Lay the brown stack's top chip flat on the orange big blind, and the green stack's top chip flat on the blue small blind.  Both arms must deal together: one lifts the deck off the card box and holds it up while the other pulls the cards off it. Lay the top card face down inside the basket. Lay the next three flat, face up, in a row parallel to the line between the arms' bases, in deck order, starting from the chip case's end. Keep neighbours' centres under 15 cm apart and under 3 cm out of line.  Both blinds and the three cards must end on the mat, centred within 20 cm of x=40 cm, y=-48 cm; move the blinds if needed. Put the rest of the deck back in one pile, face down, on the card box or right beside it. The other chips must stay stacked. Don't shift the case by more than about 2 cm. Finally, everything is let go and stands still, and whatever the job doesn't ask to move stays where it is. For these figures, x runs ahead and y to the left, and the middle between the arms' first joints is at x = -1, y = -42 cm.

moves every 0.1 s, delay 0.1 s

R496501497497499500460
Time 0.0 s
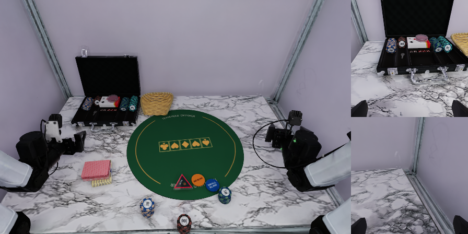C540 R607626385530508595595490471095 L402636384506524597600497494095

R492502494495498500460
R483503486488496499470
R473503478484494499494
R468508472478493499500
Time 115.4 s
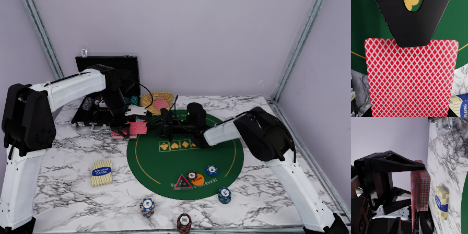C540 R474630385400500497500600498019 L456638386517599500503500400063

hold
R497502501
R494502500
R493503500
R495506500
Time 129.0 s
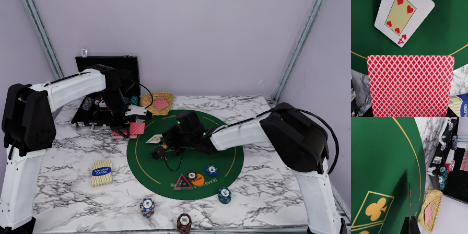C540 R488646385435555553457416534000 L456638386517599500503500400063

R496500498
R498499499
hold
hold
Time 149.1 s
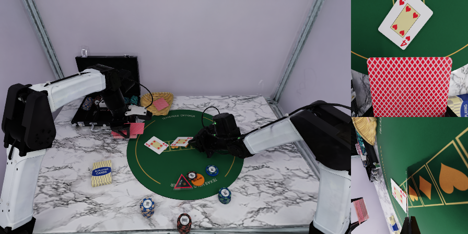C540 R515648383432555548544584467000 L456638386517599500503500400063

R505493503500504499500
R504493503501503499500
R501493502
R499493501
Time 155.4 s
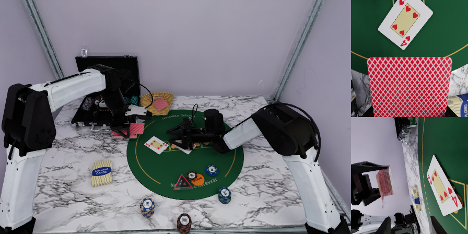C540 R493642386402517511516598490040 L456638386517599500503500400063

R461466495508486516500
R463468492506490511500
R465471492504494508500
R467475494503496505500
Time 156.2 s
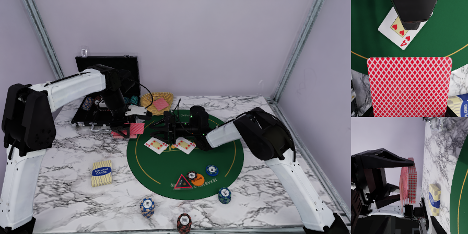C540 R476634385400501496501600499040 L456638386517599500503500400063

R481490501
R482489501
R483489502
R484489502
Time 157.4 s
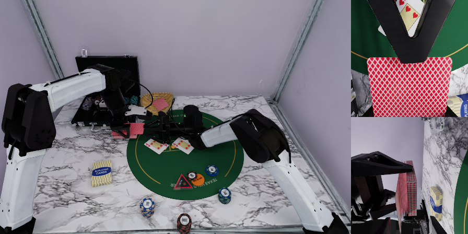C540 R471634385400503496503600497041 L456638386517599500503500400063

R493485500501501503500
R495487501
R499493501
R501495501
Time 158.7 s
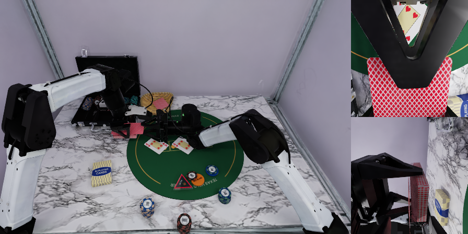C540 R469631385400500497500600498041 L456638386517599500503500400063

R501498500
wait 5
R500498499501500500495
R500499499501500500495
R500499499501500500495
R500499500501500500495
R500499500501500500495
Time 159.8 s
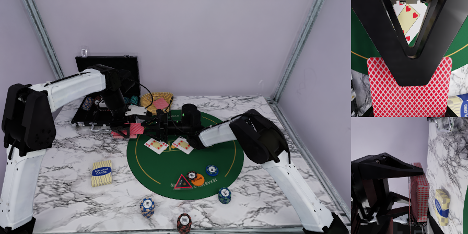C540 R469631385400500497500600498034 L456638386517599500503500400063

R500499500501500500495
R500499500500500500495
R500499500500500500495
R500499500500500500495
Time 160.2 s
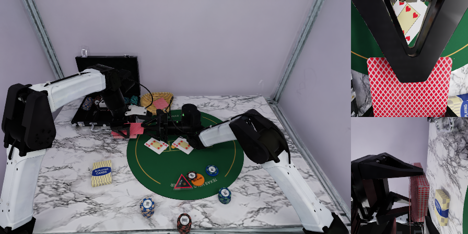C540 R469631385400500497500600498027 L456638386517599500503500400063

R500499500500500500495
R500499500500500500495
R500500500500500500495
R500500500500500500495
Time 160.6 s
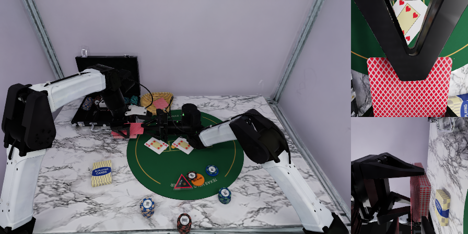C540 R469631385400500497500600499021 L456638386517599500503500400063

R500501500500500500495
R500501500500500500495
R500501500500500500495
R500501500500500500495
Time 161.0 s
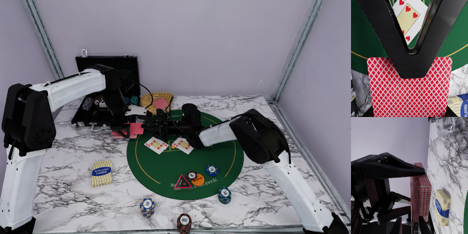C540 R469631385400500497500600499015 L456638386517599500503500400063

R500501500500500500495
R500501500500500500495
R500501500500500500495
R500501500500500500495
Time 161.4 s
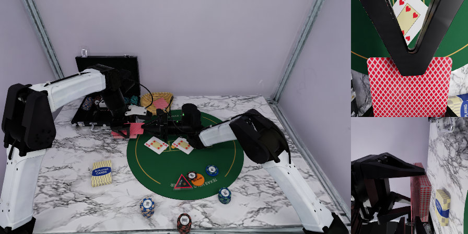C540 R469631385400500497500600499006 L456638386517599500503500400063

R500501500500500500495
hold
hold
hold
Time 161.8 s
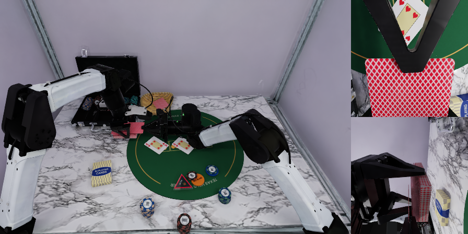C540 R469631385400500497500600499000 L456638386517599500503500400063

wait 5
R501496500
R501492500500500502500
R502489500
R502485500500500504500
R504483499499499504500
R505482499498499504500
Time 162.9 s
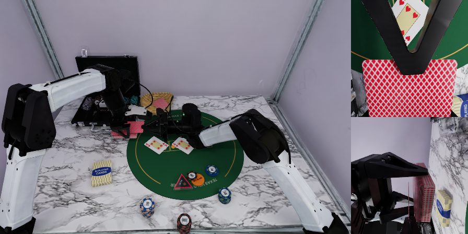C540 R469629385400498497498600500000 L456638386517599500503500400063

R510483499498499504500
R516486499498500503500
R524489500498500502500
R529492501498500502500
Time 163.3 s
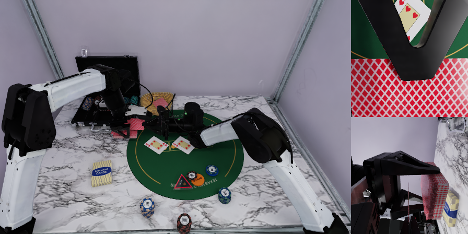C540 R471626384400495497495600500000 L456638386517599500503500400063

R532492501
R533493500
R535495499
R534495498
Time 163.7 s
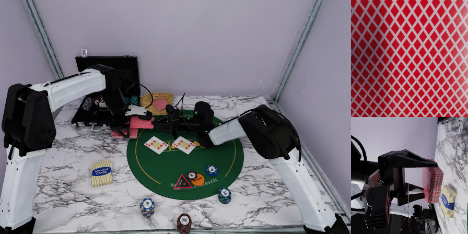C540 R481624386400494498494600500000 L456638386517599500503500400063

R526496498
R522497497498498501500
R518498496498498500500
R518500496497498500500
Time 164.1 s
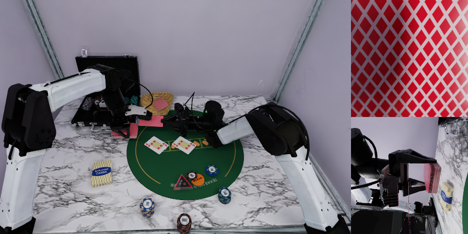C540 R489623386400493498493600501000 L456638386517599500503500400063

R517500498497498500500
R513498499
R512500498497499500500
R511501497497499499500
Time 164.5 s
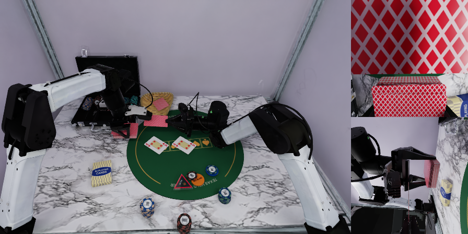C540 R493623386400492497492600501000 L456638386517599500503500400063

R511501497497499499500
R512500499497499499500
R512500499497499499500
R509501499497499499500
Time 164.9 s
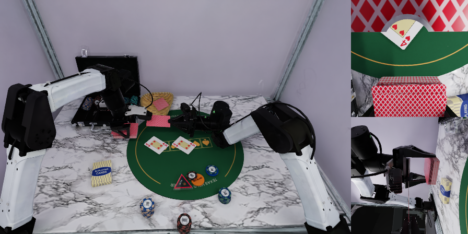C540 R495623386400492497492600501000 L456638386517599500503500400063

R506502498496499499500
R503502498496499499500
R503503498496500499500
R503503498496500499500
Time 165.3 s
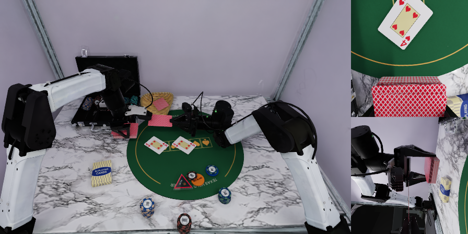C540 R496622386400492496492600501000 L456638386517599500503500400063

R503503499496500499500
R502501500497500500500
hold
hold
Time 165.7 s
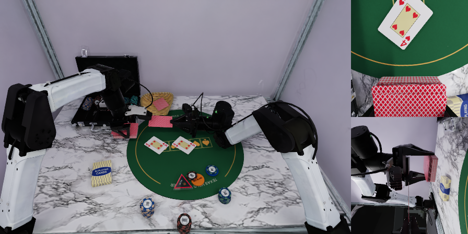C540 R497623385400493496493600499000 L456638386517599500503500400063

hold
hold
hold
hold
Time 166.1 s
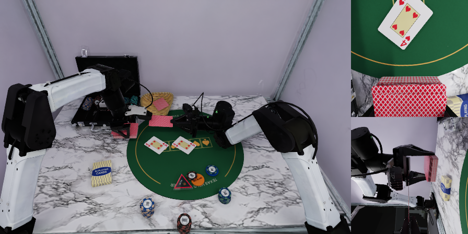C540 R497623385400493496493600498000 L456638386517599500503500400063

R502507500500500496500
R505512500500500492500
R507517500501500488500
R508519501501500485500
R505517500523502487500 L497501496
R502517500545503488500 L495503492
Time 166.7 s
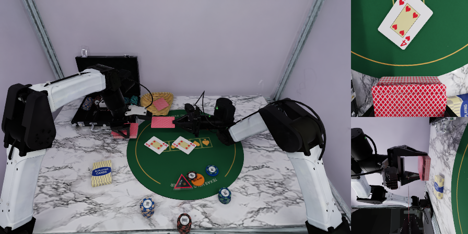C540 R499624386400502498502600502000 L456638386517599500503500400063

R500517499564503489500 L488506481500498500500
R499516500574503488500 L484505473501497499500
R499513502578502487500 L481500469504497498500
R498510502580501486500 L481498470506496497500
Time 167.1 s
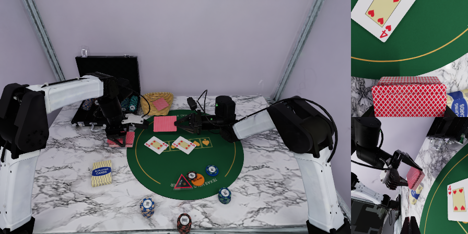C540 R501626386401510503510586551000 L451643377514599494503494400063

R496509501563499488500 L487497483507496497500
R496510499563498486500 L486502483506495497500
R496512499564497485500 L486506482505495498500
R497512499552498486500 L487507484504495498500
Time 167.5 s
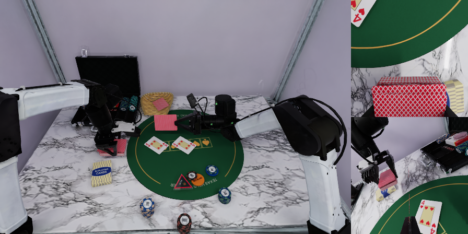C540 R501627387402515511516537591000 L446643368515599497505496400063

R496509498556496485500 L485505480504495498500
R497508499560495483500 L484505479505495498500
R497508498550496485500 L486505482504495498500
R497509498555494482500 L485507481503495499500
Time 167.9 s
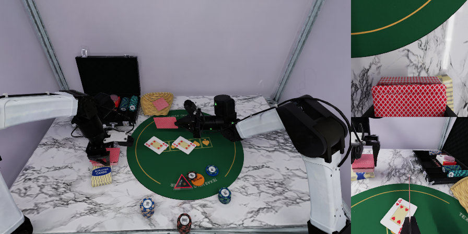C540 R501627388404519518515483597000 L441646359516599498507497400063

R497509498561493479500 L486510483503495499500
R497511498569491474500 L488518484502496499500
R497510497573489471500 L490520488502496499500
R506513497557494472500 L496516499503497499500
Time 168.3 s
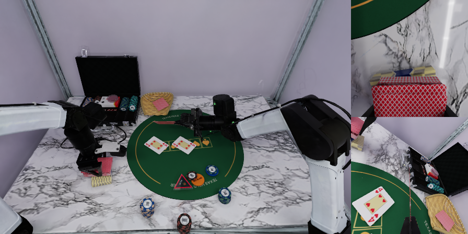C540 R501627388406524526499425566000 L435650350515599498509496401063

R516517497539499474500 L499513505504497499500
R531522497522504478500 L501507507504497499500
R539524498514506481500 L500505506503497499500
R539523498508506484500 L499504504
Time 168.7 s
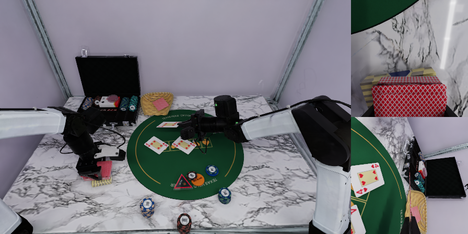C540 R507629386412532534482409538000 L436652351516599500510498401063

R543524500506507485500 L499504503
R543523500505507485500 L498504502
R540522498504506486500 L498504502
R541522497503506486500 L498503501
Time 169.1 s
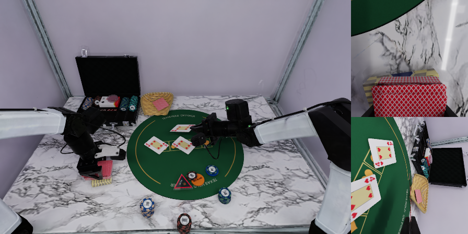C540 R520633386419540543474410534000 L436653351517599501511499401063

R542522497502506486500 L499502501
R539523496501505487500
R541523496501505486500
R538523496500504487500
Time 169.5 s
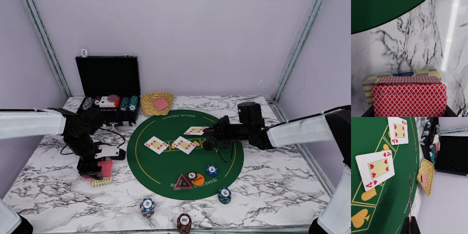C540 R533635386426545550467411532000 L435653351517599501512499401063

R536523495499503487500
R527521496499502489500
R521522495498501492500
R516523494497500494500
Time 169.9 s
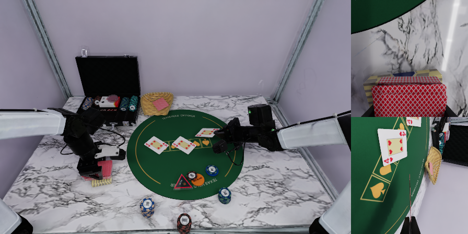C540 R542638385432550554461413531000 L435653352517599502512500401063

R515523494497499496500
R512519496497499497500
R508516496498498498500
R504513496498497499500
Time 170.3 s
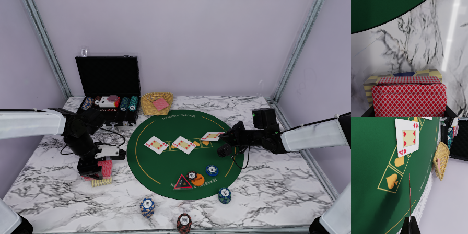C540 R547642385435553555459415533000 L435653352517599502512500401063

R500515496498497499500
R499516496498497500500
R497518496498497500500
R497519496497497500500
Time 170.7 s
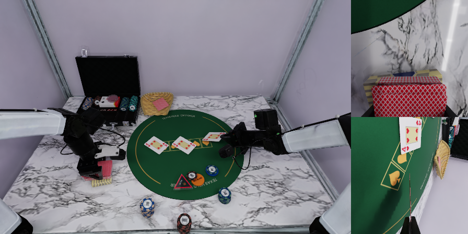C540 R548642385435552556459415532000 L435653352517599502512500401063

R497518497496497499500
R497517497496497499500
R497517496496497499500
R497517496496497499500
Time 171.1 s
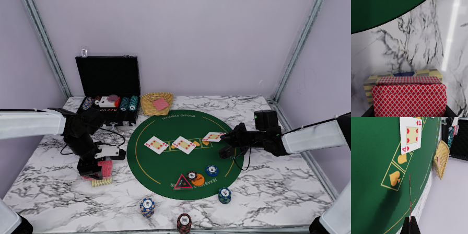C540 R548642385435551556459414531000 L435653352517599502512500401063

R497517496495497499500
R498515497496498499500
R498509498497499500500
R499502499
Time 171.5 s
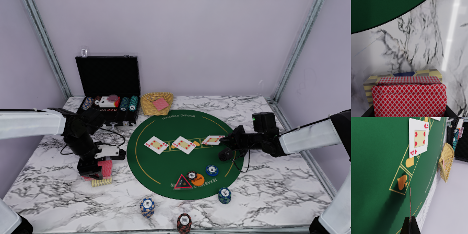C540 R548647384434554553458416534000 L435653352517599502512500401063

hold
hold
hold
hold
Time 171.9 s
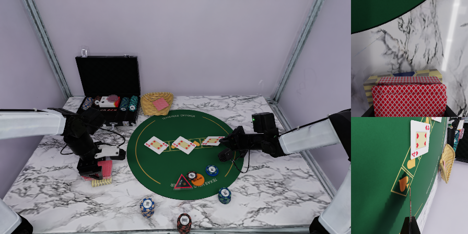C540 R548647384434554552458416533000 L435653352517599502512500401063

R502505499497500496518 L500501500
R504511497494500492518 L500503500
R507517495491500488514 L500503500
R510519496489501484500 L500502500
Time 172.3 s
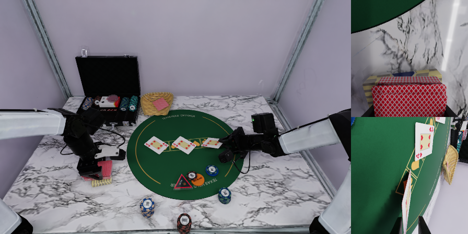C540 R548648383435557550456418536016 L435653351516599501512499401063

R516516493491501487500 L501501502500501500517
R520512488493501490500 L501501502500501500517
R522495484498501496500 L501501502500501500514
R523477484503501502500 L501501502
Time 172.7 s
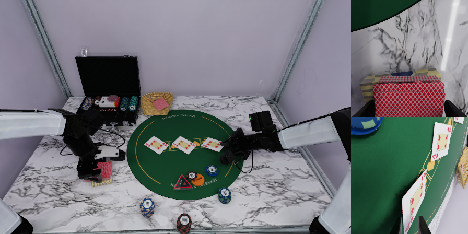C540 R551652380441567544448426542016 L435654351516599501512499401078

R517474487505501503500 L501501502
R508479491504500503500 L501500502
R500493493 L500494502
R500503492 L499490502
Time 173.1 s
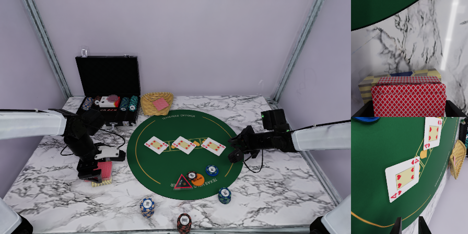C540 R556645379440563550451422539016 L435654351516599500512499401078

R500503493 L495477501
R500503493 L493466502
R500503494 L492467501
R500500496 L489466497
